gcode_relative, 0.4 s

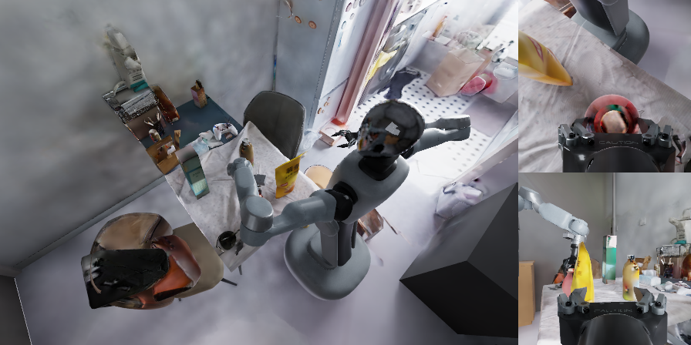R 276 -228 199, 41 91 0, 91 -41 0, 79. L 301 318 100, -21 -15 -97, -59 81 0, 81. Camera -98 659 1201, 41 -35 -84, -65 -76 0

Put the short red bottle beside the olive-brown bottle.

T1 G91 G1 X0.0 Y0.0 Z0.0 A0.0 B0.0 C0.0 S80.4
T2 G91 G1 X0.5 Y0.3 Z20.5 A0.0 B0.0 C0.0 S40.5
